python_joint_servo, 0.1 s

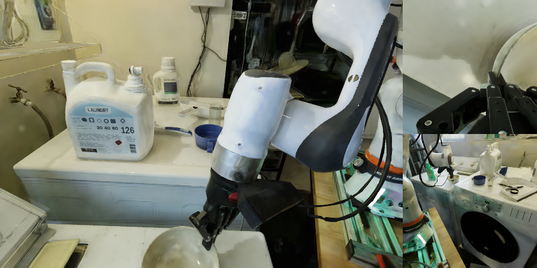R joints 11 19 34 -130 -18 162 85, 401 456 92, 11 27 -96, 43 86 29, 4. Camera 323 689 479, 36 -80 -48, -90 -42 3
arm.servo_j([0.201, 0.340, 0.599, -2.262, -0.308, 2.829, 1.475])
arm.gripper.move(0.004)

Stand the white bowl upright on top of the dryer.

arm.servo_j([0.226, 0.333, 0.576, -2.260, -0.320, 2.834, 1.490])
arm.gripper.move(0.000)
